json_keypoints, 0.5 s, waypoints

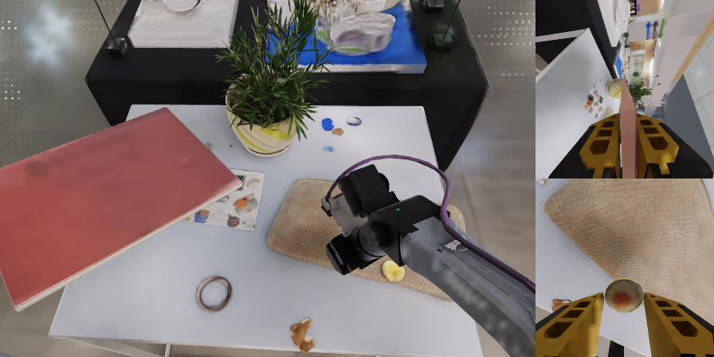R 277 -127 80, 19 12 -97, 53 -85 0, 45. L 295 483 256, 84 -49 -23, 18 -16 97, 12. Camera 47 -6 728, 51 6 -86, 6 -100 -4
{"right": {"points": [254.2, -141.4, 197.2, 259.4, -99.4, 80.3, 293.8, -154.0, 80.0]}, "left": {"points": [194.0, 542.1, 283.6, 297.4, 480.2, 271.5, 291.7, 485.4, 240.0]}}

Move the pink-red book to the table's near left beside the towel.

{"right": {"points": [254.3, -141.4, 197.1, 261.2, -102.0, 80.2, 292.1, -151.2, 79.9]}, "left": {"points": [194.1, 542.1, 201.0, 296.3, 481.5, 181.5, 292.7, 485.0, 162.2]}}
